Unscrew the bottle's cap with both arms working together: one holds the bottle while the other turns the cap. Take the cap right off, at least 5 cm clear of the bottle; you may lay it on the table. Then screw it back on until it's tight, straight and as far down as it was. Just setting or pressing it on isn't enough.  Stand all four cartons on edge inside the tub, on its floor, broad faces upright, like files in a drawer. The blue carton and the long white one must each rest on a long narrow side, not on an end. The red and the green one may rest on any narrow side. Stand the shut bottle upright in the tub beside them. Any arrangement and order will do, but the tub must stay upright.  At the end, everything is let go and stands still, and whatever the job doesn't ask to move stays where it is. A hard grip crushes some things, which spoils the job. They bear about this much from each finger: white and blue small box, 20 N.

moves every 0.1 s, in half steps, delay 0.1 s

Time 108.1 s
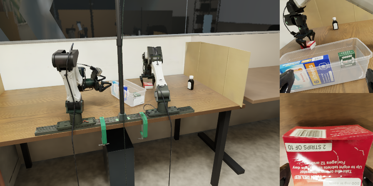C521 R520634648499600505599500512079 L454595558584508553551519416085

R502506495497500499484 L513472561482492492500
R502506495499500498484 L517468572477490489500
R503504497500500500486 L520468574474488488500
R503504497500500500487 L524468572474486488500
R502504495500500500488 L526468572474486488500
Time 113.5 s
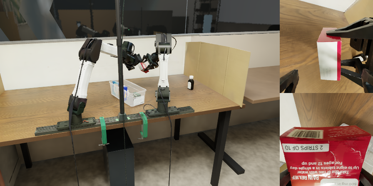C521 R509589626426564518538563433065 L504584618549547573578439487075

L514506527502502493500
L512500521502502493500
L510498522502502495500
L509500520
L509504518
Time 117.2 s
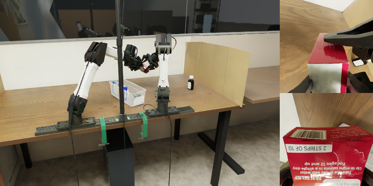C521 R509589627426564518538563433088 L509588623553546572576437485028

L495490504
L495490504
L495490504
R509494501502500499500 L497490503
R517486505 L497492503
R529474503 L499494503
R534462505506500500500 L499496503
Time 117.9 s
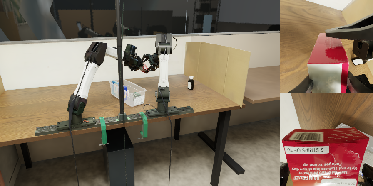C521 R511589625426565517538561430088 L509588623553545572576437484028

R540450500510500499500 L499496503
R544444493511498500500 L499496503
R558450507516496492500 L503490497495498498490
R569460526524496485500 L507484491490498497490
R556474531524496485500 L513476493494498494490
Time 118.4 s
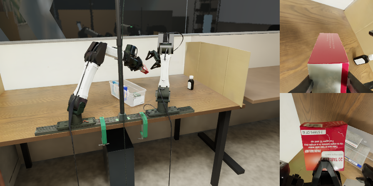C521 R523581625428566520538562432088 L508589622551550570578438488028

R560494530519498476500 L518460485488496491490
R566504530517500471500 L520458472478494493490
R570506530514502469500 L525454468480494490490
R578512527511504466500 L528450460481494490490
R582514528508504463500 L525460451476492492490
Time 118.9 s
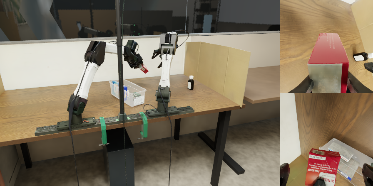C521 R535582631439574527546562436088 L508584617548559565577437501028

R576514524507504466500 L520464455478492491490
R580516522506504464500 L517464453478492491490
R585516523505504462500 L510470445476490494490
R580514522504504463500 L511472447479490495490
R584516521504506463492 L509472443478490497490
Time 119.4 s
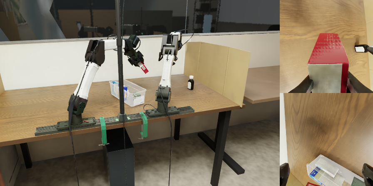C521 R550587634456585530556552435088 L508581606543572555578440518028

R590516521503506461492 L502476442476490498490
R588512520504506463495 L501482449478490499490
R592512518501508461493 L498488446479488501490
R593512516500508460493 L495494440477488502490
R588510515499508462500 L496496442480490503490
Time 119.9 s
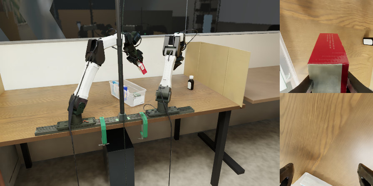C521 R566592637476592531563539432075 L504579594536583543579449534028

R591512512499508462494 L492498443480490503490
R595512511498508460494 L485502441479490507490
R590508508497508463500 L487506445479490507490
R593508505495510463493 L486512448480490509490
R598508505497510461493 L482520445479490512490
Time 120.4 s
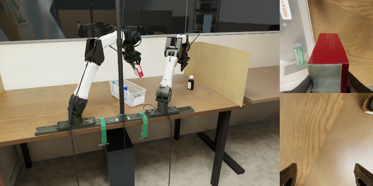C521 R582597638496596529566524429065 L498580582527592530580461547028

R593508505497510463500 L484524448481492511490
R590510502493510464494 L482532451481492513490
R580510499493510469494 L479544452480494516490
R573510502496510470500 L481550458480496516490
R562504501497508474500 L485546465484496514490
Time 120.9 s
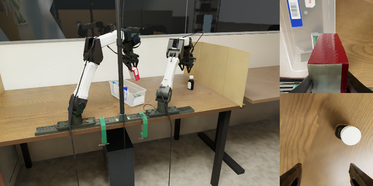C521 R597602638515596525565510424057 L493584573518596520580474554028

R551502499496508478500 L489538468485498512490
R540510498496506484500 L490534472487498511490
R532514501497504486500 L491530476491500510490
R527514499496504489500 L494530477490500508490
R521518494495504491500 L494530479490500508490
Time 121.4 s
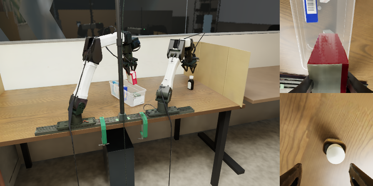C521 R603603639524594524564504423057 L490588569513598515580481556028

R520520495495504493500 L497530480492500507490
R520522495495504493500 L497530480490500508490
R518520496495504493500 L498526482492500507490
R513516495496504495500 L501522485494500506490
R509510497496502495500 L502522487494500506490
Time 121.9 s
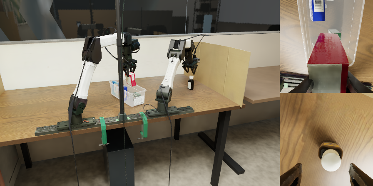C521 R605605639526594523563502422057 L488590567511599512581484557028

R509508497 L504518488495500504490
R509506497 L504518488495500504490
R508506497 L502518489495500504490
R506506498 L504518488495500504490
R504504499 L504514492
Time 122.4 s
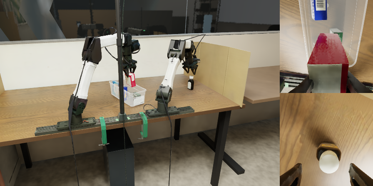C521 R606606638528593523563500422057 L488591566510599511581485557028

R502504499 L502510495
L501510497
L500508500
L501506502
L501506502
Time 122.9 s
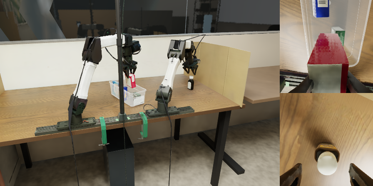C521 R607606638528593522562499422057 L488592566509599510581486558028

L501504502
L501504502
L501504502
L501504502
L501504502
L501504502
L501504502
L501504502
R498512494499500503500 L501518504498504505490
R494524489 L502530506497506510490
R495532487 L503556508492506513490
R497524491499502503500 L505572509490506514490
R501502497 L506562506491506512490
R502494499504500501494 L506568504489506510490
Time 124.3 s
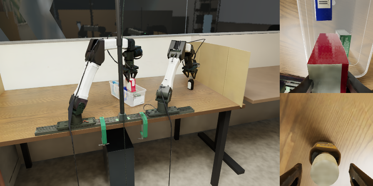C521 R606614637527594519562498422057 L489602567502600504582496557028

R502498499503500501494 L506572504489504510490
R499496498 L505564502491504510490
R501492502504500501489 L502566499491504510490
R499492503504500501492 L502564499492504507490
R499490503503500501484 L502560499494504506490
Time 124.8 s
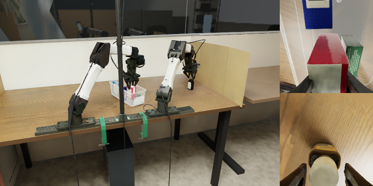C521 R607615637528594520562498422042 L490615568497600499582504557028

R499488503504500501484 L499556496495504504490
R499486504504500501484 L499540496
R499486504504500501485 L498524494
R499486504504500501486 L501512496
R499486504504500501492 L501508496
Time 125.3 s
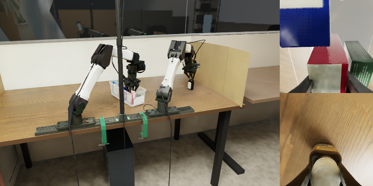C521 R607615637527594520562498422030 L490622568495600497582506557028

R499472504504500501492 L501506497500504500514
R499458504504500501492 L501506497500504500512
R489432510506498500490 L501504497500504500508
R485408522509494497490
R461410533511488496490 L505484502503502497500
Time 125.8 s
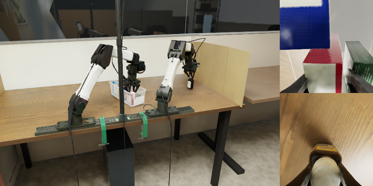C521 R606609636526595518562498422030 L490623568495600497583506556039

R442422540513484495490 L509470507506500494500
R440446534509484497490 L510468509506500494500
R429440534511480496490 L510456509506500494500
R428428530515480495490 L510446509506500494500
R440426523515484495490 L510450509506500494500
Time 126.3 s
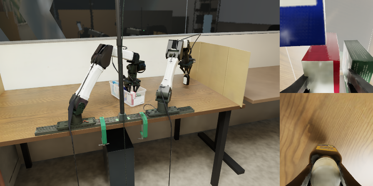C521 R596605641524595521569499427030 L490620568495600497583505556039

R431420521515480495490 L506446506508500493500
R421420518516478496490 L501440502506500494500
R434428511514482497490 L501440502508500493500
R423430511514480497490 L503436503509500490500
R418432508514478497490 L500430500510500492500
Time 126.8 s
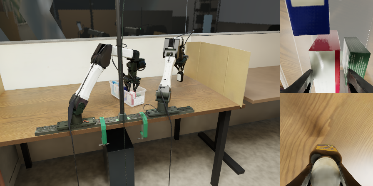C521 R584599645522594527576501435030 L490617568495600497583506555039

R432438505514482497490 L501432502510500492500
R429434509516480496490 L509412514515502484500
R427434505516480496490 L513392525520504478500
R431436503514480497490 L514386527521504475500
R420434501516478496490 L505388532525512468500
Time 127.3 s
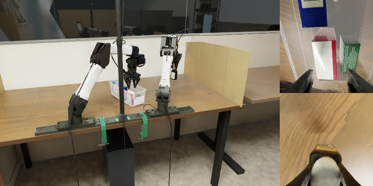C521 R571596647519593532583502444030 L492608569500600502585499553039

R413434499516476496490 L496394536523518464500
R428438496514480497490 L489416529516516469500
R424438495515478499490 L477426525515520471500
R421440492516478498490 L478434521517526471500
R433444492515480499490 L479440514514522474500
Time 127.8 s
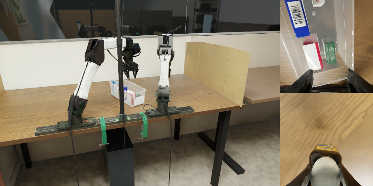C521 R557592647516592537589503454030 L490596576517598513588479542039

R424440489515478499490 L474434511518524474500
R419440487515476501490 L475432513524528472500
R431444486515480501490 L477440508519524476500
R424442485515478501490 L472438506522526477500
R420444480515476501490 L472438506525528476500
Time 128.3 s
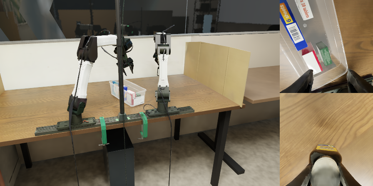C521 R544589645510590541594505466030 L486589580531593522589464526039

R431448480515480501490 L474446503522524479500
R426446478515478501490 L471442502525526480500
R422446473515476501490 L471442502531528480500
R434450475515480501490 L475448501526524482500
R429448473515478501490 L471448496529524485500
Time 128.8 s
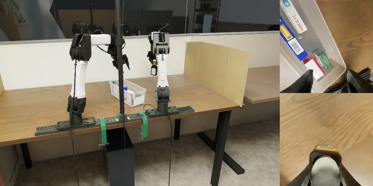C521 R530586642504589545598506479030 L480584582543585530588453507039

R425448468516476503490 L471448497533528484500
R436452470513480502490 L473454495527522486500
R432452465514478503490 L470452494529524487506
R429454462516476503490 L471454491536526487506
R438456465514478503490 L473458490530522489500
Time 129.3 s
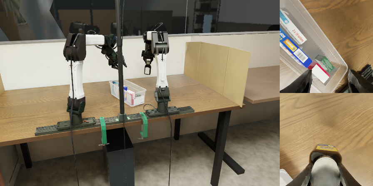C521 R518584637498587549599507491030 L476580583552576539585449486045

R435454460514476503490 L473458489533524492500
R431454457515476505490 L473458489537526491500
R441458460514478503490 L474464488531522493500
R437458455515476505490 L473464484534522494506
R435460449515476505490 L474464486540524494506
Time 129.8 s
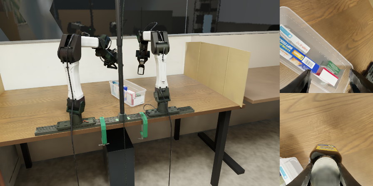C521 R506582630491585551600508505030 L471578583559567546581452466048

R446462456512478504490 L476466485532520495500
R442460451512476504490 L474468482533520497500
R441462447515474505490 L474470482540522498500
R446464451513478506490 L476472481533518499500
R447462447513476506490 L475474479536520500505
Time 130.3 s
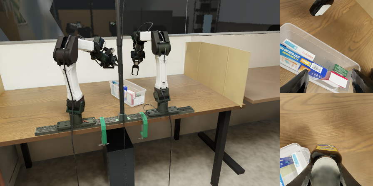C521 R494581621482584551598509519030 L465577582563557553577461449050

R445464441513474508490 L474476480540522500505
R451468447513478506490 L478478480534518500500
R451468441513476506490 L479482478535520502500
R448468438513474508490 L479482476541520502500
R456470443511478507490 L479484478535516502500
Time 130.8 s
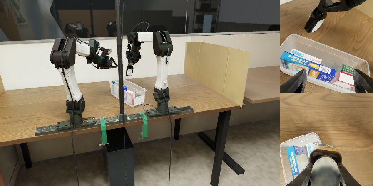C521 R485581612474582551594510533030 L460577580567546559573476436055

R457470439512476509490 L480488475536518504506
R455472433512474509490 L479490476541518507506
R461474440511476507490 L480492475534516505500
R460474436512474509490 L482494473534516507500
R460476429512472510490 L482496473541516509500
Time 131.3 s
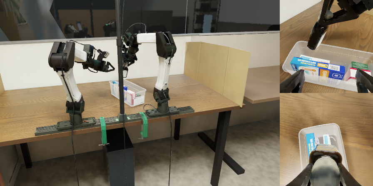C521 R477580601465579550588510546030 L456580577569537562569494427060

R469478437510476509490 L484496474534514507500
R468478435510474509490 L484506472535514509506
R465480427512472510490 L481510471540516511506
R471482436510476509490 L484510472531514510500
R476480439510478509490 L488516472529514511500
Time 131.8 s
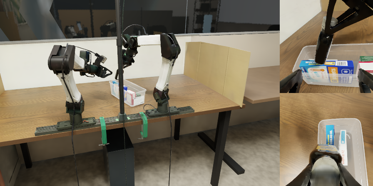C521 R470582588455577545579511560030 L452585574570528565564515425066

R480480445510480509490 L489514474531512510500
R482484443507478508490 L489520474529510509500
R484482450507480508490 L489518476524510506500
R488478466507486508490 L494504483517508505500
R490478472507488508490 L495506487511508502500
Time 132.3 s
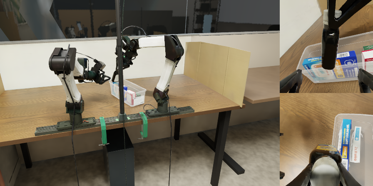C521 R467582580449575542573511568030 L451590571571522567559531426066

R491478476507490508490 L497506491509506501500
R493480475507490508490 L497512491506506500500
R494480477507490508490 L497514491504506501500
R494478477507490508490 L495512491504504499500
R494478477505490509490 L495510491504504499500
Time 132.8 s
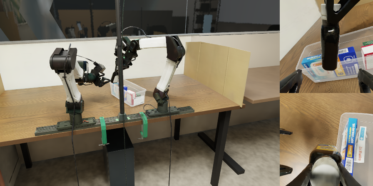C521 R466583577447574541570511570030 L450593570572520567558536427066

R494478477505490507490 L497510491504504499500
R495478480505492507490 L497504492
R494478483505492507490 L496498495
R496478484505494507490 L497494497
R497478486505494507490 L497492497
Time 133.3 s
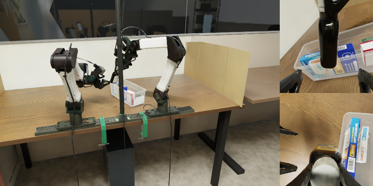C521 R466583576446574540569511572030 L450596569572520567558536427066

R497478486505494507490 L496492495
R498478488505494507490 L496490495
R497482491505496507490 L499492496
R497490492 L501492497
R499498496 L501494497
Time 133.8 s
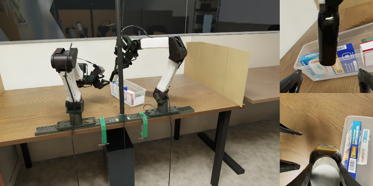C521 R465580574443571541567512573030 L450595569573519566557536426066

L500494500
L500494500
L498496501
hold
hold
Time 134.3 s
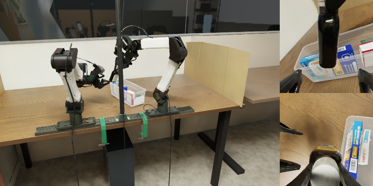C521 R465580574443571541567512573030 L450595569573519565557536426066

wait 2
L514496514503502501500
L527492527
L543496542503504501500
L550496550
L548500551501498502500
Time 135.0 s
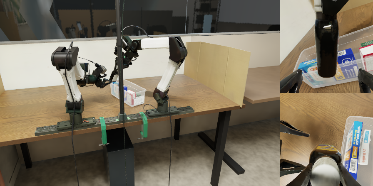C521 R465580574443571541567512573030 L455594572576517562553539425066

L540502545
L532500542500494500500
L524500536499494498500
L522502531497494499500
L517500524497494499500
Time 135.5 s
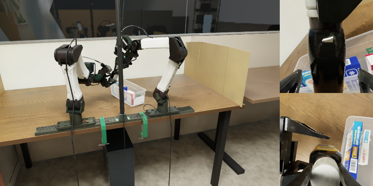C521 R465580574443571541567512573030 L461596578576518562552540425066

L516498522
L514498522
L511500517497496499491
L506498511497496499491
L505496509497496499485
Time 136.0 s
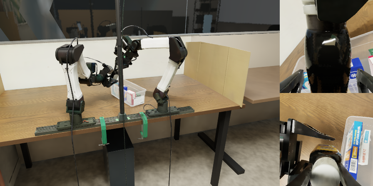C521 R465580574443571541567512573030 L462596579575518563553540425057

L505496509499496498489
L505496509499496498495
L507498508
L507498508
L506500506
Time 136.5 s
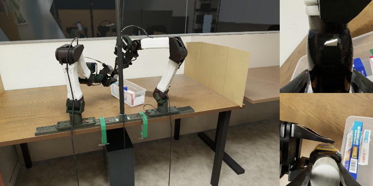C521 R465580574443571541567512573029 L462596579575518564554541426047

L505500507497498499491
L504500505497498499491
L502498506499500498482
L501498504500500500482
L501498502500500500486
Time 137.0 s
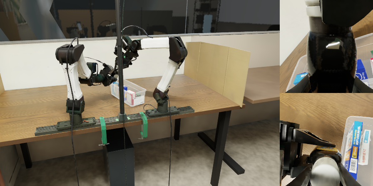C521 R465580574443571541567512573029 L463596580574518565555539426031

L501498502500500500491
L501498502500500500491
R499500498499500498517 L501498502500500500491
R499500498499500498517
R498500501500500500511
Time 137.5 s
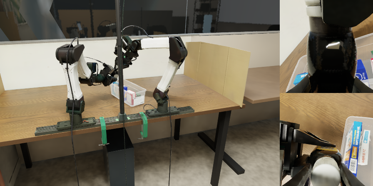C521 R466580574443571541567512573045 L463597580574519565555539426031

L500494500
L502496499
L502496499
R500500500494498494500 L500496500
R499500498490498489500
R498496501481496481500
R494492502477496476500
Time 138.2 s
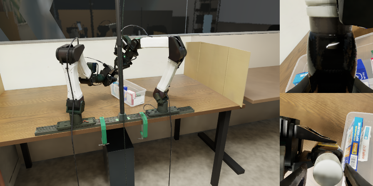C521 R467581573448577536567511573045 L463596580574519565555539426031

R493490505474494475500
R492490507474494475500
R492492507478494480500
R492494507482496485500
R494496506488496491500
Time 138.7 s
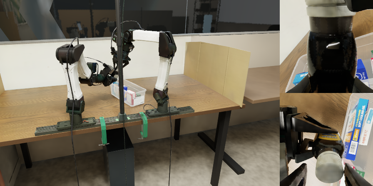C521 R467579572463591519567512573045 L463596580574519565555539426031

R494498506495498498500
R496500506
R498502505
R500502506
R500502506
R499502504
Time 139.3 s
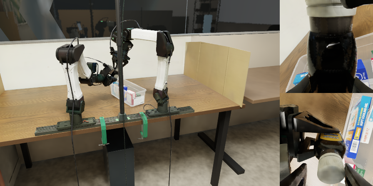C521 R466579573463591517567513573045 L463596580574519565555539426031

hold
hold
hold
hold
R502496506
R506492511
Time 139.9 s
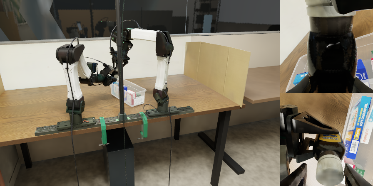C521 R466579573464592517567513573045 L463596580574519565555539426031

R503494509
R501496504
R500500500500498500493
R500500500500498500493
hold
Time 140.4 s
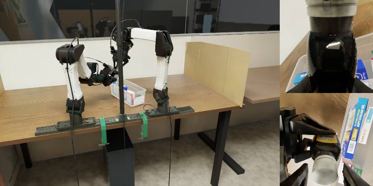C521 R467578574464592517567513573039 L463596580574519565555539426031

hold
hold
hold
R500500500500500500491
R500500500500500500491
R500500500500502500482
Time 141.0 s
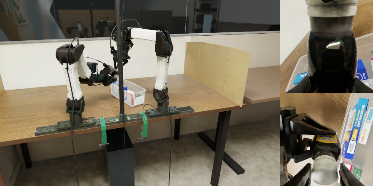C521 R466578574463592516566513574030 L463596580574518565555539426031

R501500502502502499485
R501500502502502499487
R501500502501502497491
R501500502500502500491
R500500500516464492491
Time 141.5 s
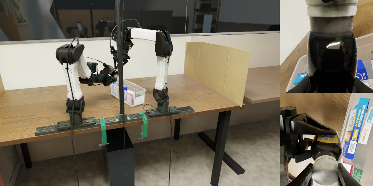C521 R466578574463592516566513574029 L463596580574518565555539426031

R500500500531426485490
R500500500543396478490
R500502500551378475490
R502502499554370472490 L503502497
R502502499554368472490 L502502495
